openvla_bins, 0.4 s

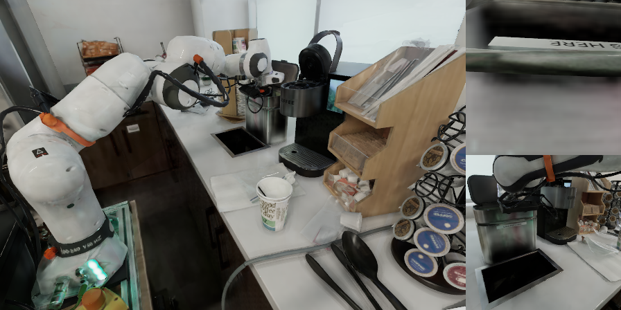R 173 -179 1085, 22 81 54, -40 -43 81, 66. Camera 480, -8 -87 -49

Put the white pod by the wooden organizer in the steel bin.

126 120 123 128 128 128 191
